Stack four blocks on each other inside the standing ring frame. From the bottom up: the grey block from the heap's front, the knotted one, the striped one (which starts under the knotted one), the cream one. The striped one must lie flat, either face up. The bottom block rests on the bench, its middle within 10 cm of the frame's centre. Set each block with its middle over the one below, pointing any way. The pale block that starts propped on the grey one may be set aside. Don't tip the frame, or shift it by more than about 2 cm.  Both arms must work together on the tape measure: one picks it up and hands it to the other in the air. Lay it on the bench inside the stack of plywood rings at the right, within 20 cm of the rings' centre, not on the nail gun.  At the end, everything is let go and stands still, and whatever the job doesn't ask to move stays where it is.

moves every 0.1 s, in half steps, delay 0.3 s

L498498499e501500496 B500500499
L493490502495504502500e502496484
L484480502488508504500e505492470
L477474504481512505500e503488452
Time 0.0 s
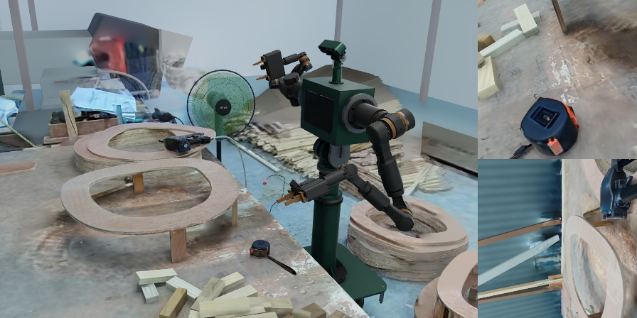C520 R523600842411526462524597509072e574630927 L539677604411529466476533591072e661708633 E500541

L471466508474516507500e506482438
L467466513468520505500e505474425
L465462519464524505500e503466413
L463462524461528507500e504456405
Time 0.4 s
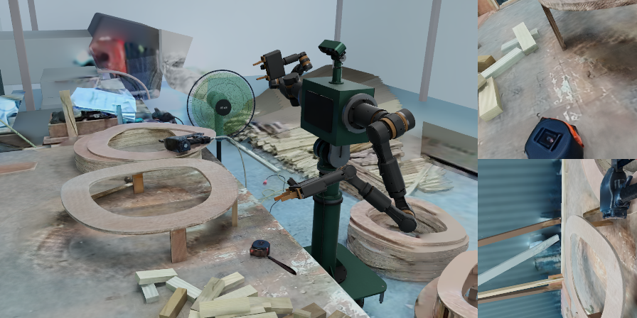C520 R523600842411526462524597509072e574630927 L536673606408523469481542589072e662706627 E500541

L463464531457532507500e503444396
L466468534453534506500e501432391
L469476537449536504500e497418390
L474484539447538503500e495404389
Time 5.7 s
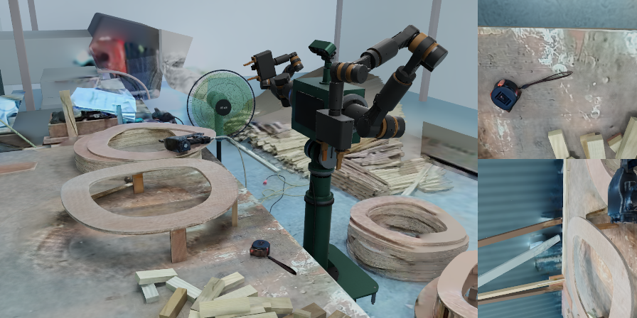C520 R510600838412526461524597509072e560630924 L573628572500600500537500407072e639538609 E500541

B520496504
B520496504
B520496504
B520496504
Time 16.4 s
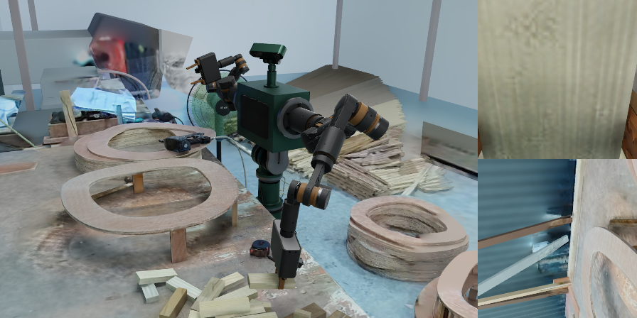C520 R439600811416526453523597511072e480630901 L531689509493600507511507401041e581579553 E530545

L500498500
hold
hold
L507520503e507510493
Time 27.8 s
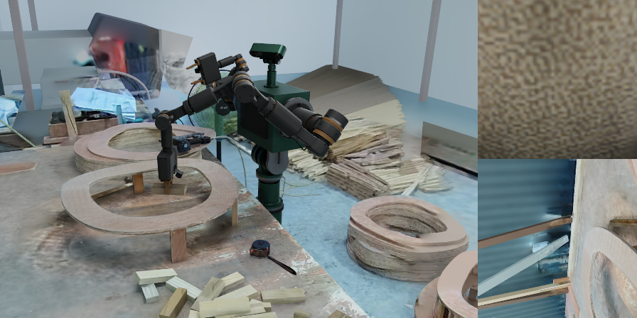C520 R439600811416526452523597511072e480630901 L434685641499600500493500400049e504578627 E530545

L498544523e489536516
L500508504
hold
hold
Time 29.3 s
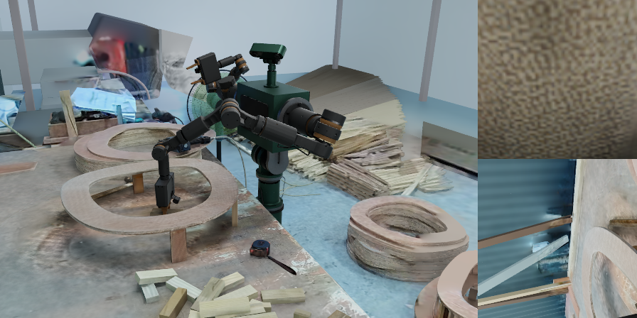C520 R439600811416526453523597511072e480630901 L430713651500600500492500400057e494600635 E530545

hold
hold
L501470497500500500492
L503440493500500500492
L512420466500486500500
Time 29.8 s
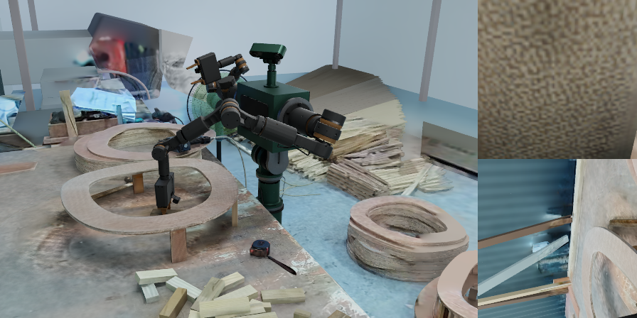C520 R439600811416526453523597511072e480630901 L430713651500600500492500400068e494599634 E530545

L520412439501474502500
L526414426501470502500
L528418422500468500500
L530420421500468500500
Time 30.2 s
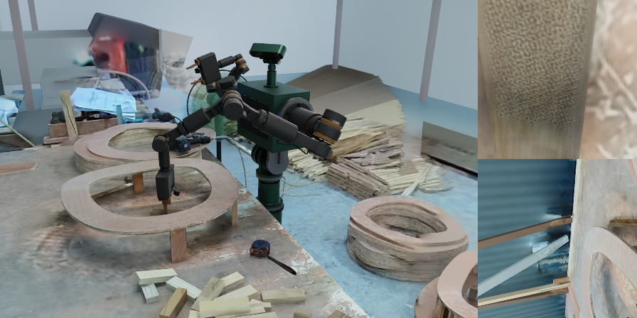C520 R439600811416526453523597511072e480630901 L432701646501600500498500400061e497591632 E530545

L531420418500468500500
L529420419500468500500
L530420421500468500500
L530420421500468500500
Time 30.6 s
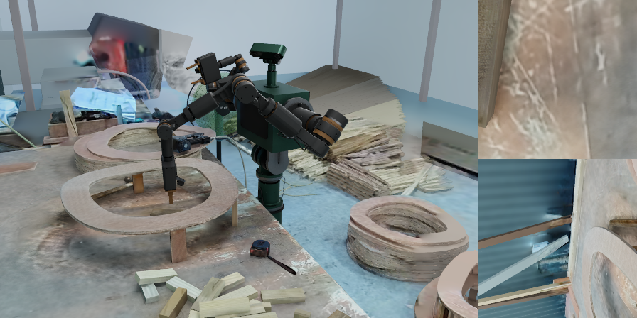C520 R439600811416526453523597511072e480630901 L438685630501600501522500402061e505575623 E530545

L530420421501468502500
L530420421501468502500
L532422420500468500500
L530422421498468501500
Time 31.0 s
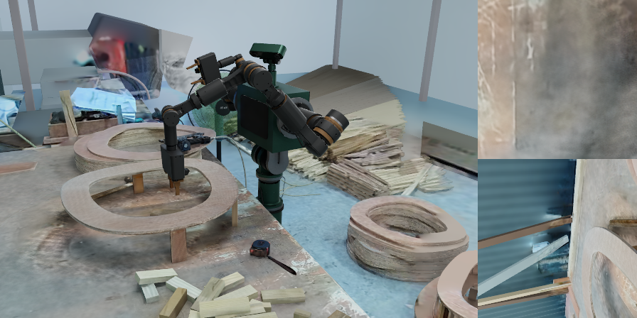C520 R439600811416526453523597511072e480630901 L445668613501600501544500410061e515563616 E530545

L530422421498468501500
L518454455500482500500
L504486488
hold
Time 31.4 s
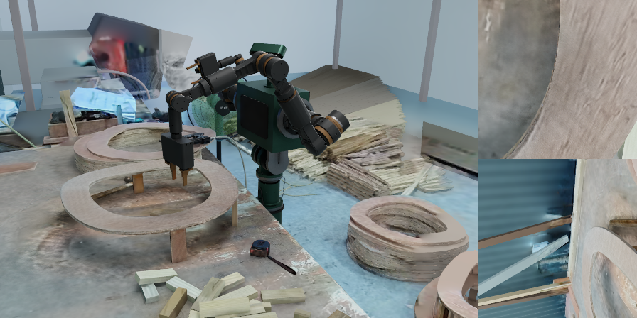C520 R439600811416526453523597511072e480630901 L452652597501600501564500424061e523556611 E530545

hold
hold
L499514469501496502500e500508481
L506548387504484507500e501530431
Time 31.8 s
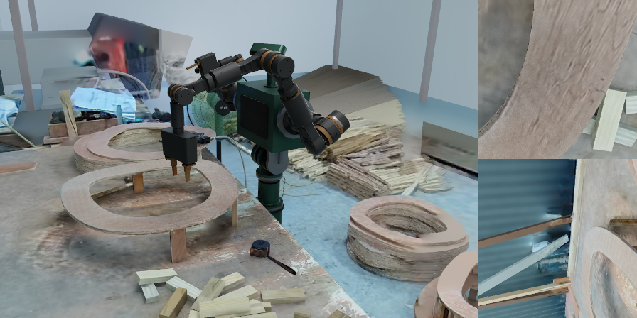C520 R439600811416526452523597511072e480630901 L454648592501600501569500427061e526555608 E530545

L532600294507472507500e504562376
L581650238504462502500e511592348
L634680235500460496500e525608348
L593610357501478494500e518566414
L594594394500482493500e519558438
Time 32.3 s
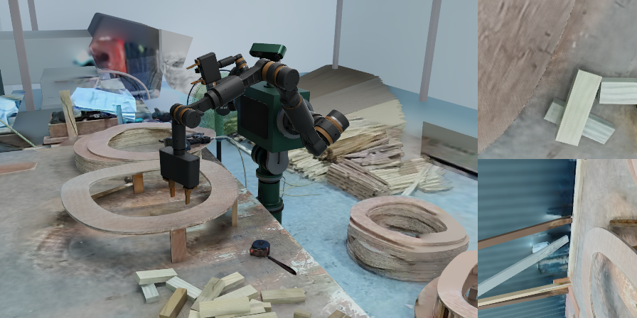C520 R440600811416526453523597511072e480630901 L458662563496600504578506438061e526562594 E530545

L588582404497484495500e520550447
L559550451501490494500e511530469
L510510494
hold
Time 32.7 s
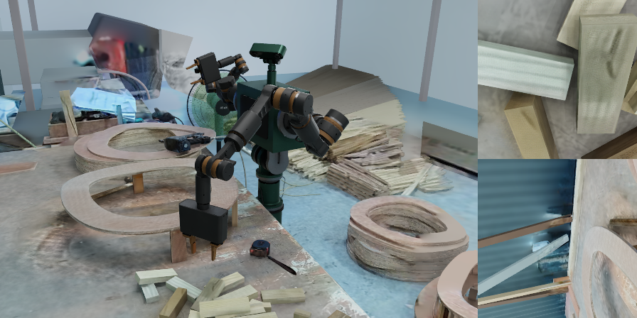C520 R439600811416526452523597511072e479630901 L480688528499600502588501453061e531577574 E530545

hold
hold
L497510502
L496522505497502499500
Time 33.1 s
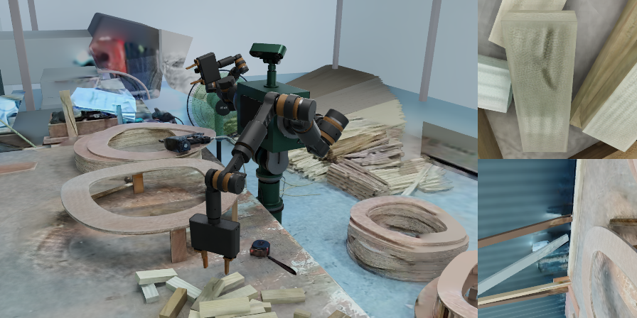C520 R439600811416526452523597511072e479630901 L486692524501600502590500456061e532581570 E530545

L498528508
L496528509
L495528508
L497528507
L497524507
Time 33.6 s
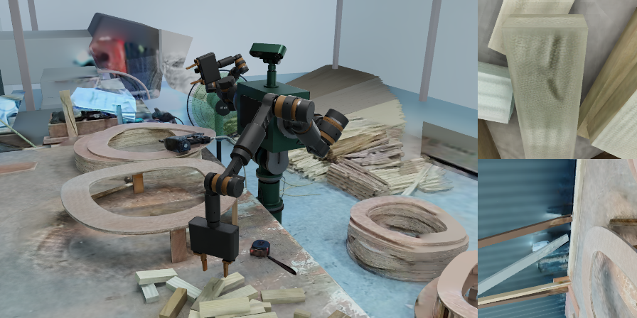C520 R439600811416526452523597511072e479630901 L485695525501600501589499455061e531582571 E530545

L499524506
L499528503
L501530502
L501528502
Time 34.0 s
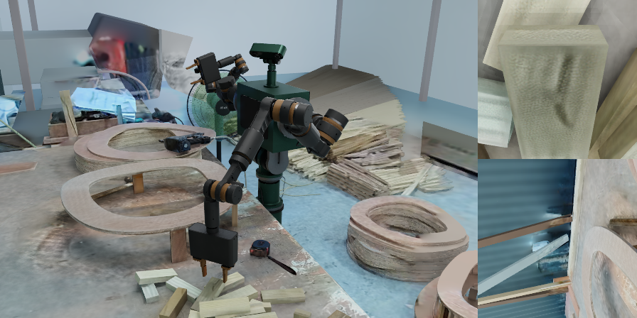C520 R439600811416526452523597511072e479630901 L484701526501600501589499454061e529585570 E530545

L500528500
L500518500
L501506502500502500460
L500500500500502500460
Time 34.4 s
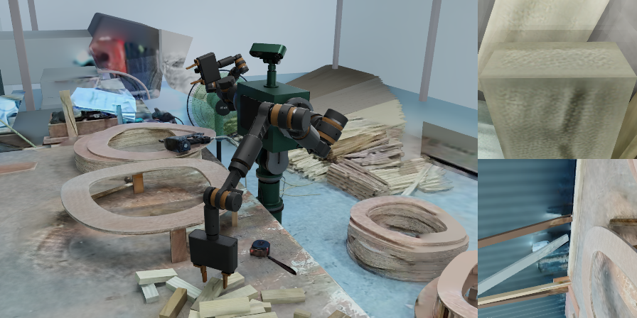C520 R439600811416526452523597511072e479630901 L484707527502600501589499455061e528588569 E530545

L499500498500500500460
L500500500500500500460
L500500500500500500460
L499498498500500500460
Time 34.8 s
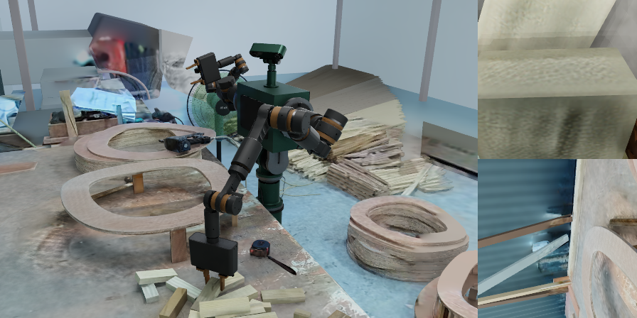C520 R439600811416526452523597511072e479630901 L484709527502600501589499454042e528589569 E530545

L499468503
L497438507
L484418531498512504490
L476410556497524507490
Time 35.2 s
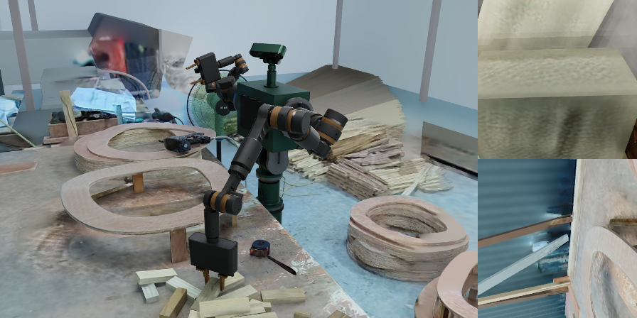C520 R439600811416526452523597511072e479630901 L484708527501600501589499454042e528589569 E530545

L471412570497530507490
L469416577497532507490
L469418581497532507490
L470418579495532508490
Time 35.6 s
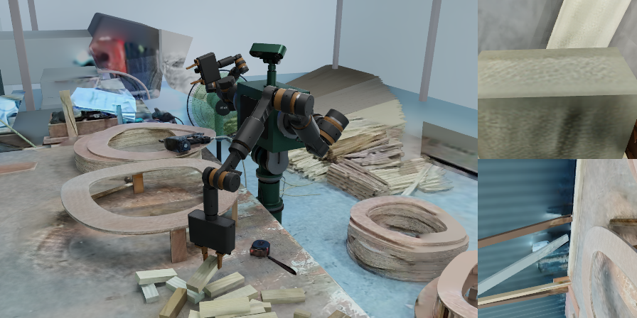C520 R439600811416526452523597511072e479630901 L483694534500600501585501447042e531577574 E530545

L470420579494532506490
L468420580496532505490
L468420580497532507490
L470420579497532507490
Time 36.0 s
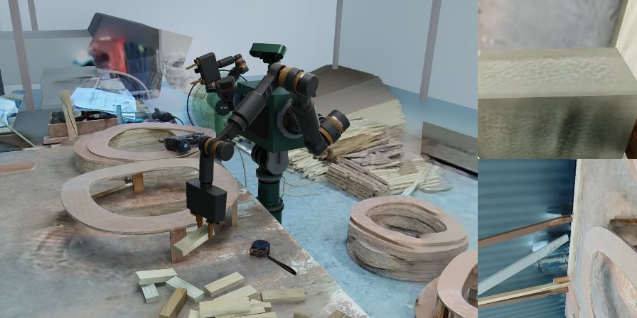C520 R439600811416526452523597511072e479630901 L476677550495600500570503428042e536562583 E530545

L471420580497532507490
L471420580494532506490
L471422580494532506490
L470422579497532507490
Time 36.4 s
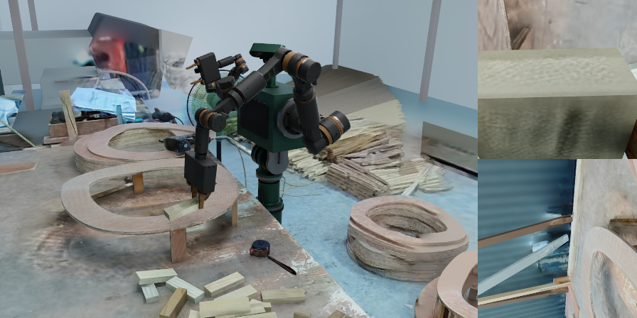C520 R439600811416526452523597511072e479630901 L469659569490599499548504412042e541551593 E530545

L481454545498518504490
L493486512
hold
hold
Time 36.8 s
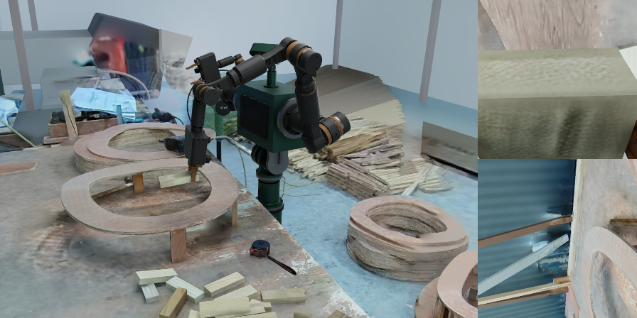C520 R439600811416526452523597511072e479630901 L463643586486599499527503404042e544545601 E530545

hold
L489510512500502500490e488502508
L459538547499508503490e458510531
L426576592498518504490e421524562
L411618635496524505490e392544590
L415654664496526505490e378564611
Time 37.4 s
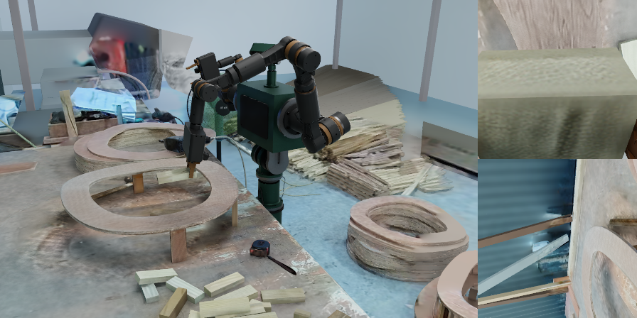C520 R439600811416526452523597511072e479630901 L460644588485599498525502403042e541546605 E530545

L436678678498526501490e382584620
L466686678497526499490e397596620
L493674661497522499490e422594612
L514640626498516497490e448580590
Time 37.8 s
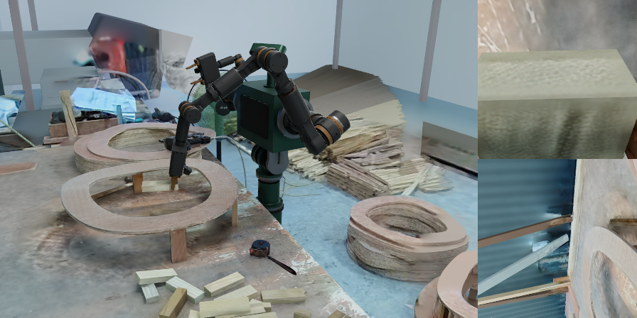C520 R439600811416526452523597511072e479630901 L441669617479598499508501400042e522555623 E530545

L517586575498510497490e472552556
L509534530e490520521
L502508506
hold
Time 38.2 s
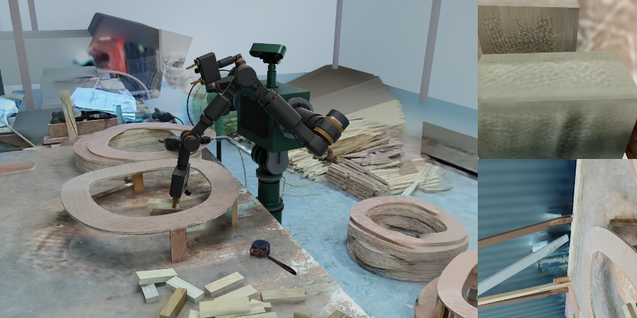C520 R439600811416526452523597511072e480630901 L440701648480598502494500400042e507572643 E530545

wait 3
L500506500
L499514498
L500516500
L500512500
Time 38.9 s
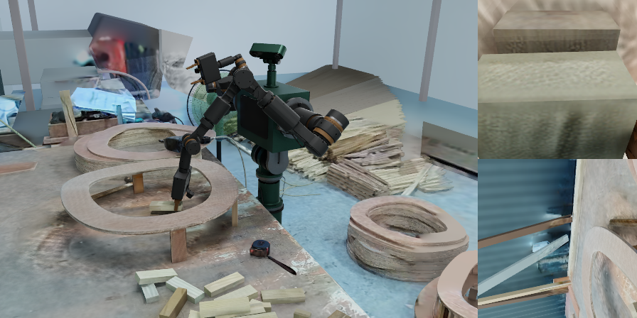C520 R439600811416526452523597511072e480630901 L440704650480598501492500400042e505574645 E530545

L500506500503500501519
L500502500503500501519
L500500500500500500516
L500500500500500500505
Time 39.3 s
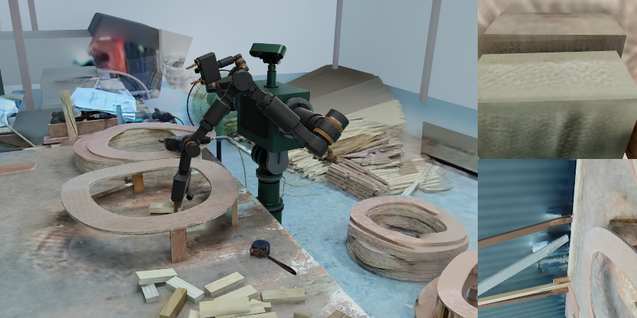C520 R439600811416526452523597511072e480630901 L440706650479598502493500400043e504576645 E530545

hold
hold
hold
L503470498
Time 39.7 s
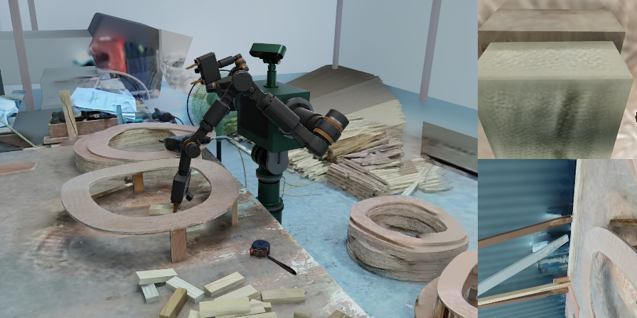C520 R439600811416526452523597511072e480630901 L440706650479598502493501400060e505575644 E530545

L504440495
L513420468499490498500
L527414442500482496500
L533416429501478494500
L535420425502478496500
L536420422502478496500
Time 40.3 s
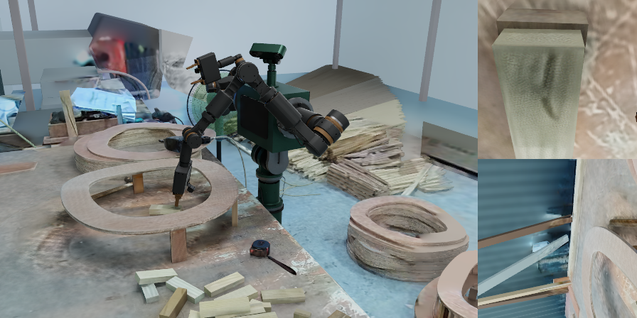C520 R439600811416526452523597511072e480630901 L443695646481598502497501400060e510567643 E530545

L535420425501478494500
L535420425501478494500
L537420424502476496500
L537422424501476497500
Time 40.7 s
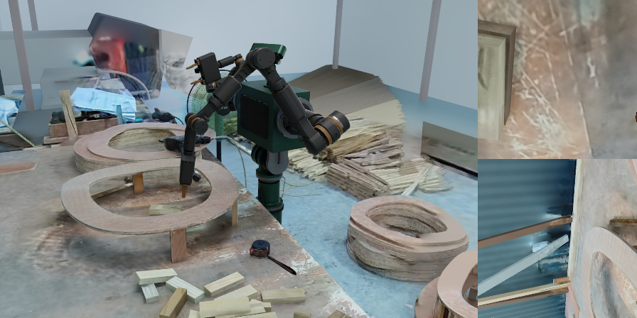C520 R439600811416526452523597511072e480630901 L450680632485599501511503401060e518557639 E530545

L537422424500478496500
L538422426501478494500
L537422424502478496500
L538422423501478494500
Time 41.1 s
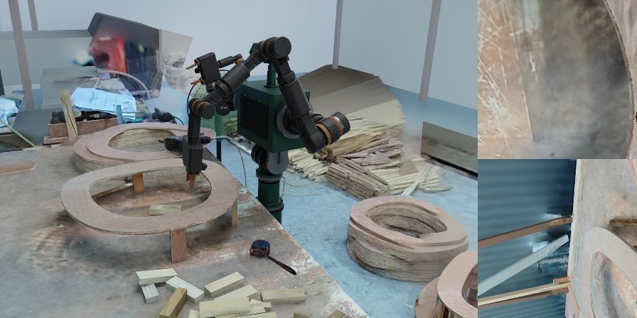C520 R439600811416526452523597511072e480630901 L460662615490600499530502405060e528548636 E530545

L538422423501478494500
L520456456501488497500
L502488489
hold
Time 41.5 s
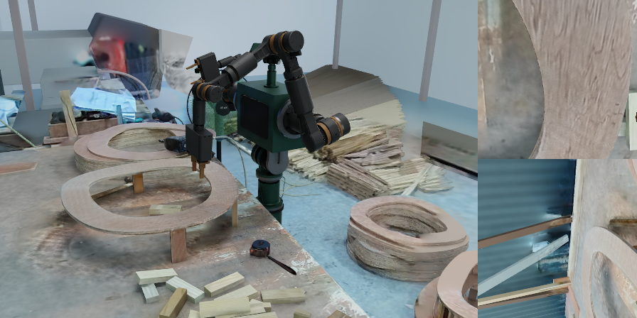C520 R439600811416526452523597511072e480630901 L468646599495600500545502411060e534543633 E530545

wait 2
L501516476501498502500e498502478
L508564409503494505500e486516419
L532630339505488504500e474542353
L576690304506484498500e474572312
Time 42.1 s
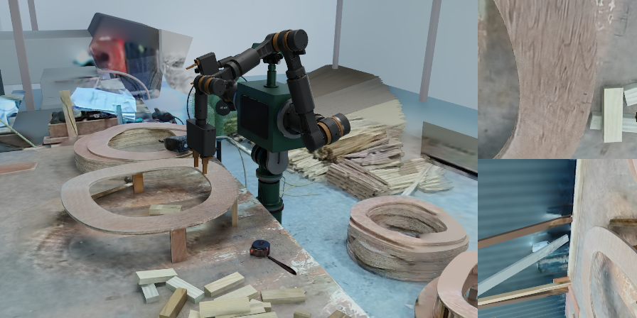C520 R439600811416526452523597511072e480630901 L470642593495600499549501413060e535543629 E530545

L621720311503482491500e485596310
L643704353501482487500e498598342
L611636417501490490500e504570402
L549556473501496494500e502530463
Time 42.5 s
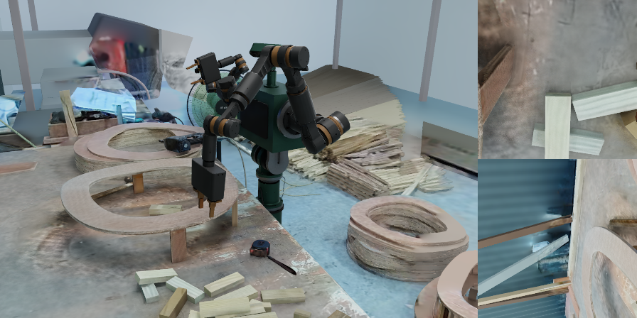C520 R439600811416526452523597511072e480630901 L480672559494600500556503417060e532552603 E530545

L509512496
hold
hold
hold
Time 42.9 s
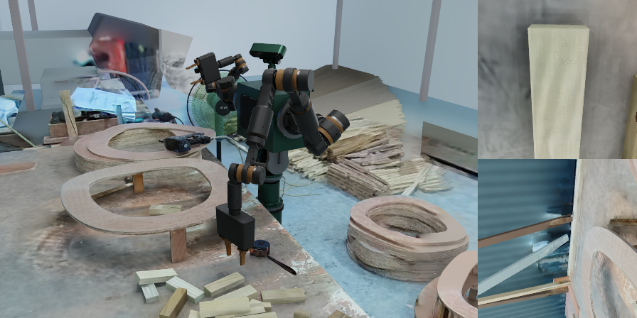C520 R439600811416526452523597511072e479630901 L499696544501600500561500421060e532565583 E530545

L492508495
L487518491
L486522490
L485522488
L487522487
L492516491
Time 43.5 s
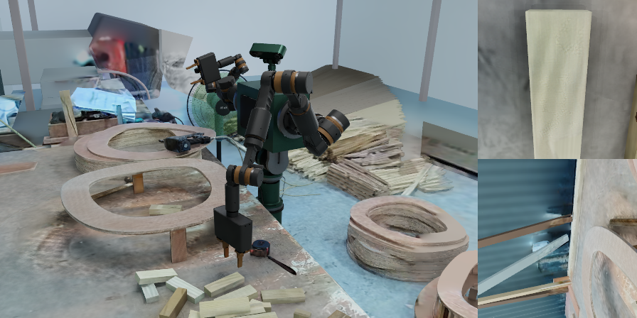C520 R439600811416526452523597511072e479630901 L497697542500600499561499421060e530567582 E530545

L490516492
L486520490
L485524488502502499500
L485522488
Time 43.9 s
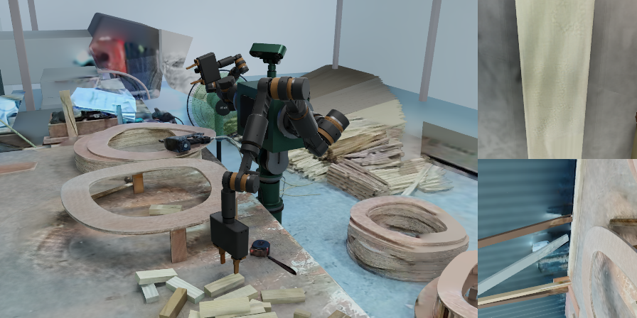C520 R439600811416526452523597511072e479630901 L495701540500600499561499421060e528571580 E530545

L486522490
L490516492
L498520497
L500526500
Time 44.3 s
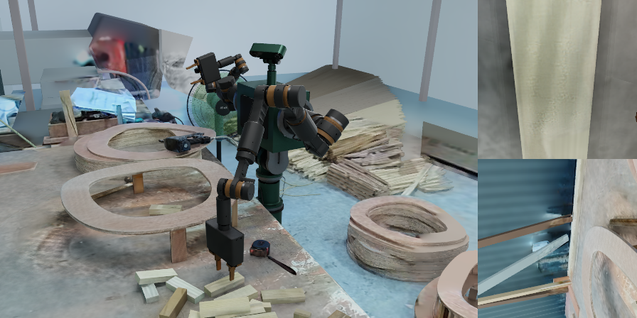C520 R439600811416526452523597511072e479630901 L491705537501600499560499420060e526576579 E530545

L501530502
L500530500
L500530500
L501518502
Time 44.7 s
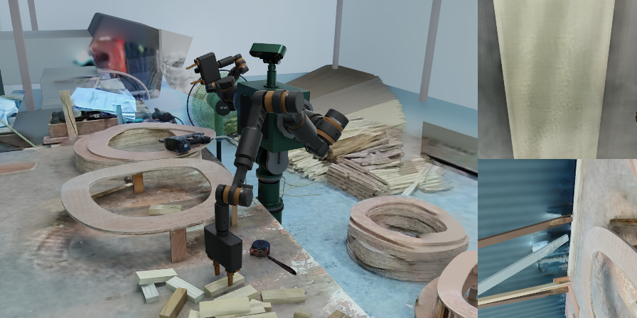C520 R439600811416526452523597511072e479630901 L491710537501600500560499420060e524580577 E530545

L501506502500500500460
L500500500500500500460
L500500500500500500460
L500500500500500500461
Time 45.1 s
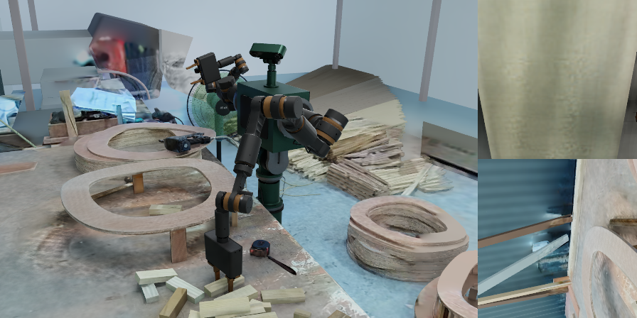C520 R439600811416526452523597511072e479630901 L491714537501600500560499420055e523584576 E530545

L500500500500500500463
L499500498500500500463
L500500500500500500463
L499472503
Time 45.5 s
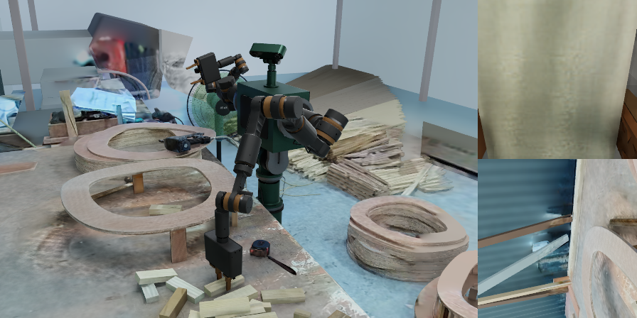C520 R439600811416526452523597511072e479630901 L491714536501600500560499420038e523583576 E530545

L499444503
L488418515498506501490
L481406529498510501490
L472404542499514503490
L469406548500516500490
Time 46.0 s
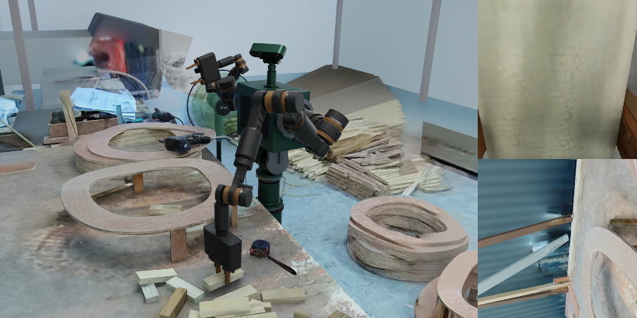C520 R439600811416526452523597511072e479630901 L490707538500600500560500420038e525578579 E530545

L468406551500516500490
L468408551498516501490
L468410551498516501490
L468408551498516501490
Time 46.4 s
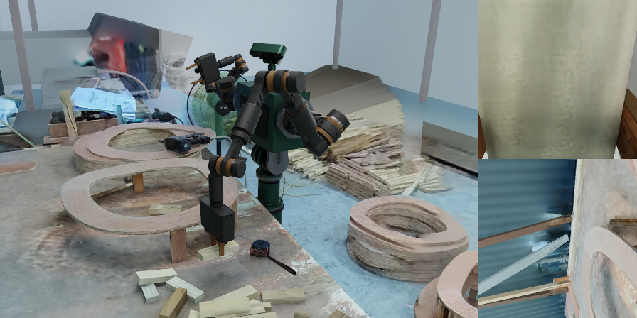C520 R439600811416526452523597511072e479630901 L486690546501600501553500415038e526567587 E530545

L470408550498516501490
L470410550498516501490
L468410551500516500490
L468410551500516500490
